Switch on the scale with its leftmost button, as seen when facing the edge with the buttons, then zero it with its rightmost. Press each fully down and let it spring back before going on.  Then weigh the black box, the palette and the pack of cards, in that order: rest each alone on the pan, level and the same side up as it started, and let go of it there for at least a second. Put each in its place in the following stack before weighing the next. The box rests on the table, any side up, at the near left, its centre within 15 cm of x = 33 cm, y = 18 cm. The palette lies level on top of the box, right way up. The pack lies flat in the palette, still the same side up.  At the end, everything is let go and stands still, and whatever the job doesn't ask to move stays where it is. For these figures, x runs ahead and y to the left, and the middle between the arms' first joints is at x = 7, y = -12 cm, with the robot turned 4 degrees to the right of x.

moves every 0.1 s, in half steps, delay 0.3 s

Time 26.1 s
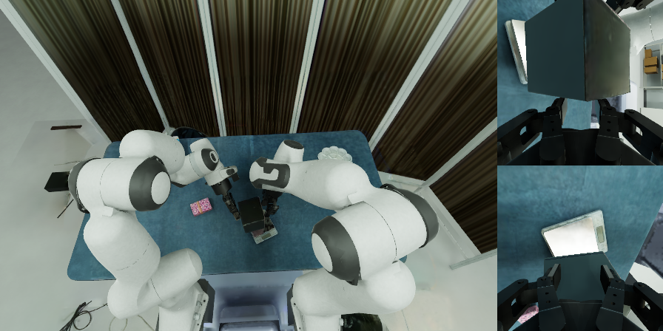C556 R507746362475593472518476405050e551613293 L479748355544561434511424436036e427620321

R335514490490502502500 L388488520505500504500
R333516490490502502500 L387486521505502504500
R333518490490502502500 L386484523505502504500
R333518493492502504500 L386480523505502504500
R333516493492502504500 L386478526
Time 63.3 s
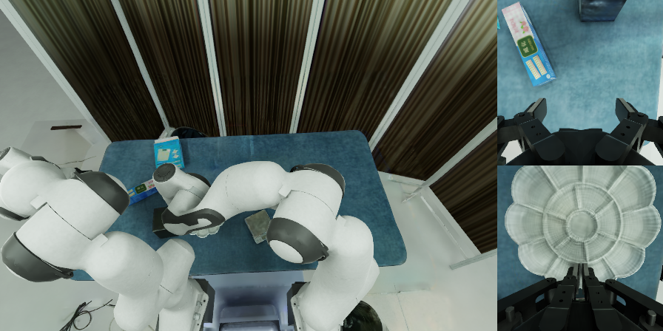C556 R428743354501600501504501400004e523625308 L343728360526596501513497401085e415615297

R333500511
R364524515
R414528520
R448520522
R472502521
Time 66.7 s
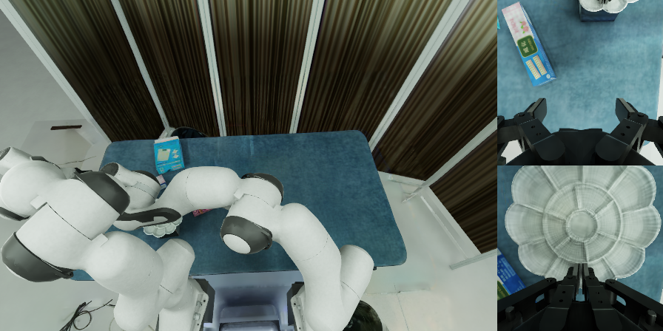C556 R392748355501600499505499400004e500649318 L343728360526596501513497401085e415615297

R503496503
R503496503
R504498501
R507498501
R507498501500500500528
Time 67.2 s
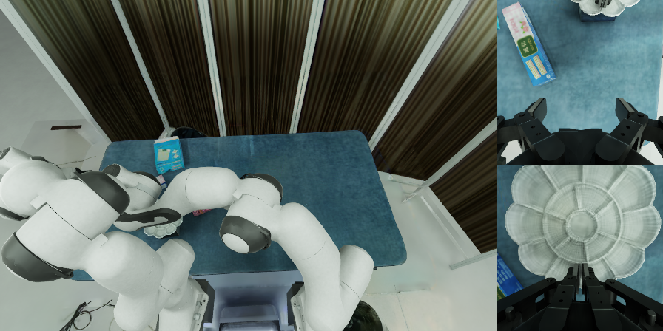C556 R391749355501600499505499400004e499650319 L343728360526596501513497401085e415615297

R509498502501500498528
R507496501500500500527
R506494499500500500515
R504496498
R503498497
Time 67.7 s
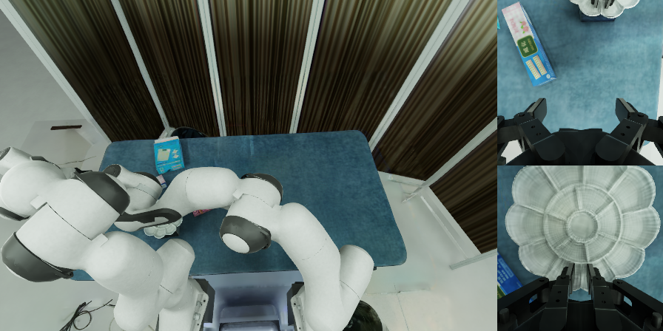C556 R392749356500600500505500400029e499650319 L343728360526596501513497401085e415615297

hold
hold
hold
hold
hold
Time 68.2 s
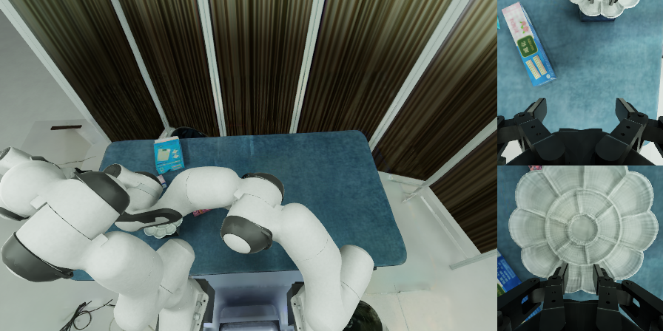C556 R392749355501600500505500400032e500649318 L343728360526596501513497401085e415615297

hold
hold
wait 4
R497470500
R497440500500498500500
R529416516500488500500
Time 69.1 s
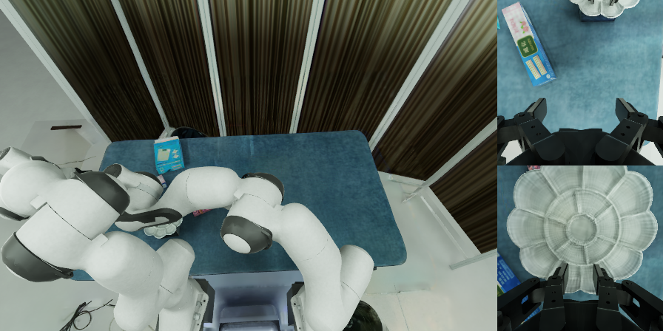C556 R392749355500600499505499400032e501648318 L343728360526596501513497401085e415615297

R563402528501478498500
R611434547500474497500
R651472559498472496500
R678508560498472496540
R684526560500472497540
R682532553500472497540
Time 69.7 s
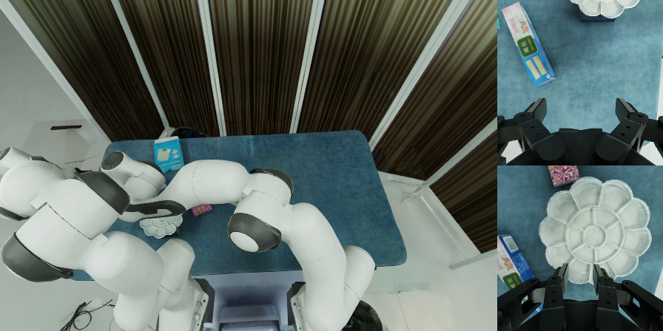C556 R401736363499600500517501401032e508640318 L343728360526596501513497401085e415615297

R677528546498472499540
R638548530500476500528
R601570515500482500516
R555596496500490500500
R520616485500494500500
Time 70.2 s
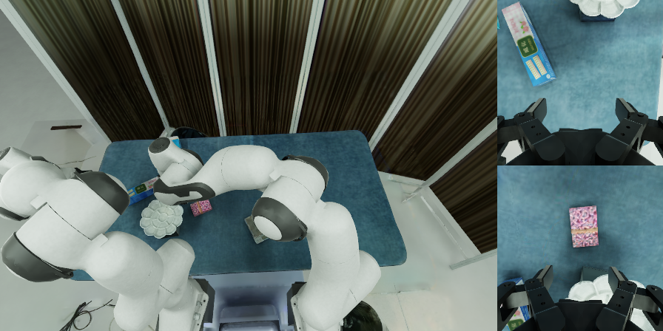C556 R433743378500600500534499406081e522631320 L343728360526596501513497401085e415615297

R500618487
R491618495501494498500
R489586501
R486552504
R483522505505498497500
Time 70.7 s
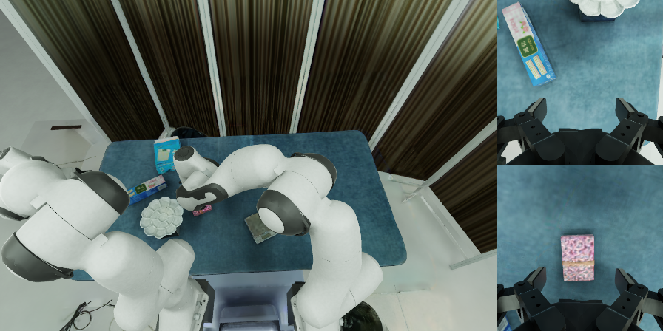C556 R442760378499600498537499407085e524631323 L343728360526596501513497401085e415615297

R482504506507498498500
R481500508507498498500
R484500507505500497500
R488502505
R492504504
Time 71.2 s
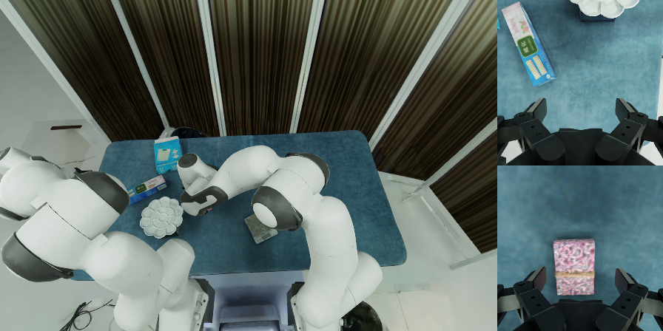C556 R442767377499600498538498408085e522635326 L343728360526596501513497401085e415615297

R496508502
R502508501
R502506501
hold
hold
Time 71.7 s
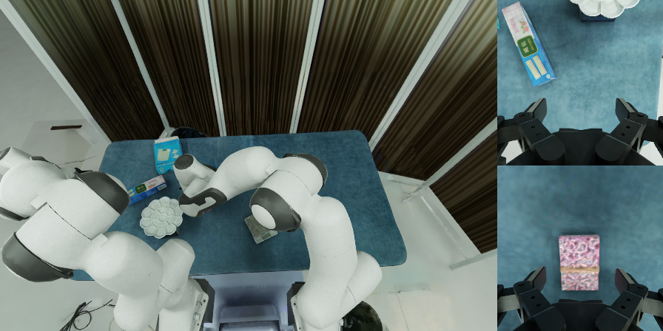C556 R440766378500600500538500408085e521636326 L343728360526596501513497401085e415615297

hold
hold
hold
hold
hold
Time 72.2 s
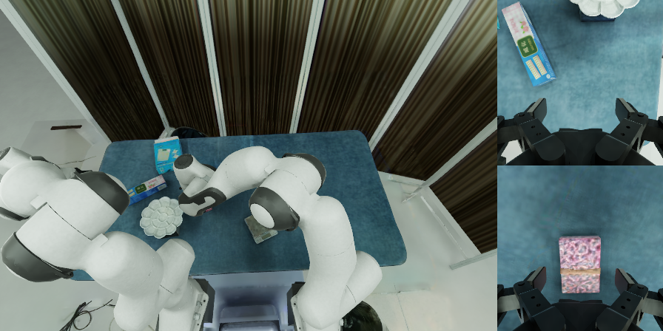C556 R440767378501600500538500407085e520637327 L343728360526596501513497401085e415615297

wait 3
R500514497500496500500
R500530497500494500500
R500538497500494500500
R497544497499494502500
R494542501
R492538504
R492528506
R492520509
R491512511
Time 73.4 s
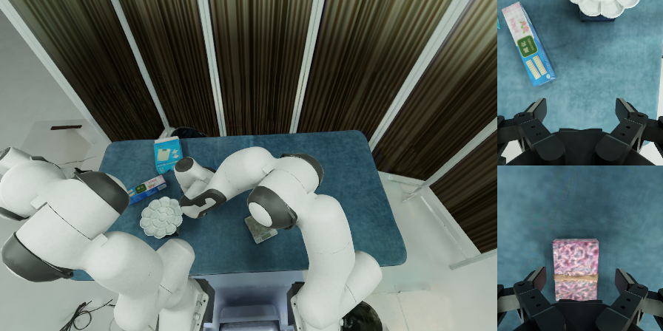C556 R441772377502600499540498408085e519638328 L343728360526596501513497401085e415615297

R491508511
R492508509
R495506506
R496504502502498501460
R497502500502498501460
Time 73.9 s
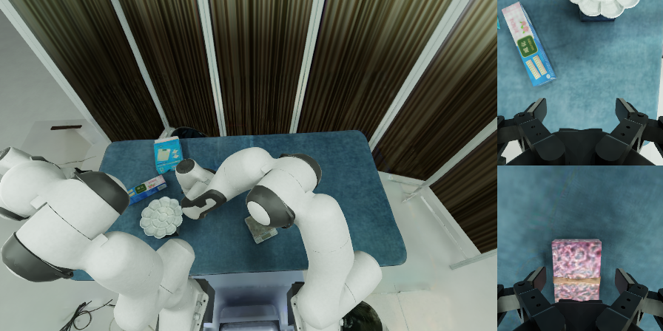C556 R440774378501600499540499408085e519640329 L343728360526596501513497401085e415615297

R500500500500500500460
R501498498500500500460
R503498500500500500460
R504498498500500500460
R504498498500500500460
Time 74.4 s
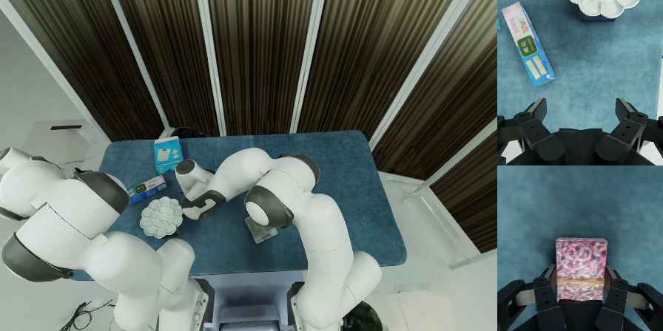C556 R439775378500600500541500409056e518640329 L343728360526596501513497401085e415615297

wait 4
R511472496
R518444494
R562424481
R609410465
R656416444
R683430430
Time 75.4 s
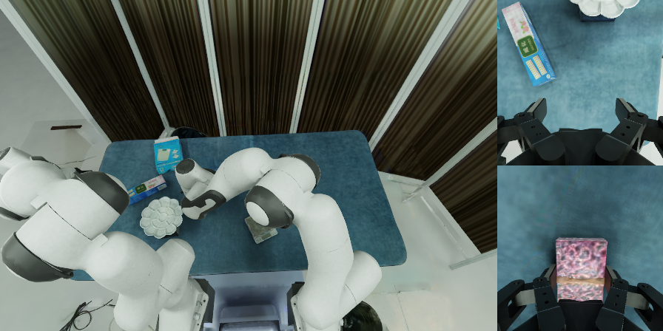C556 R440772379499600501542501409056e521637327 L343728360526596501513497401085e415615297

R694446424
R695458419
R691464418
R688466421
R679472427
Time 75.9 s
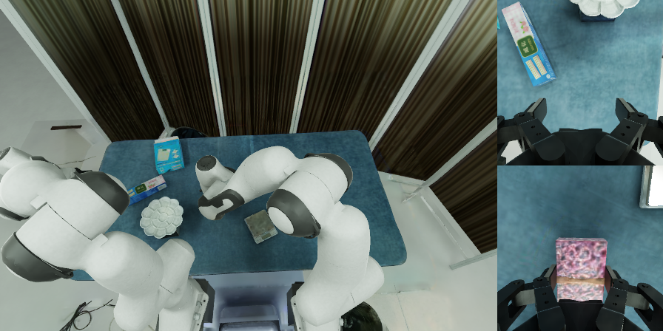C556 R467763373500600500542500409056e533624316 L343728360526596501513497401085e415615297

R672478431
R638500442
R610520453
R568518468
R536512481
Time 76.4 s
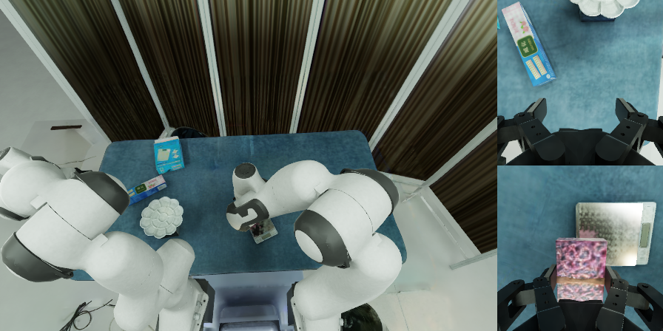C556 R498761362500600499542499409056e544615301 L343728360526596501513497401085e415615297

R516502490
R508496496
R507494498
R508494496
R508494496
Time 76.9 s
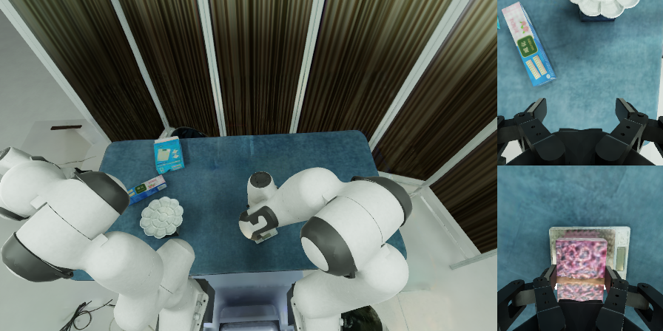C556 R505764358500600500542500409056e546614297 L343728360526596501513497401085e415615297

R507494495
R504494495
R502496494
R499496494
R498498496
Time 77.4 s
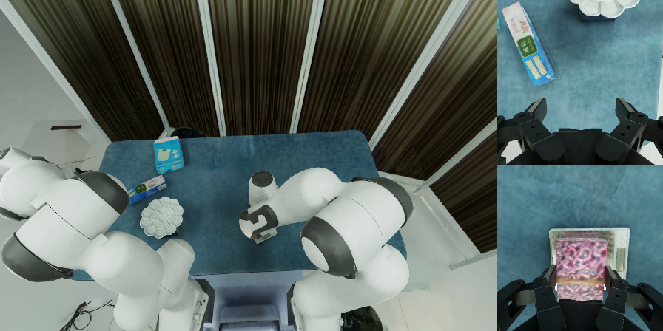C556 R506764359500600500541500409056e547614297 L343728360526596501513497401085e415615297

hold
hold
hold
hold
R497516503
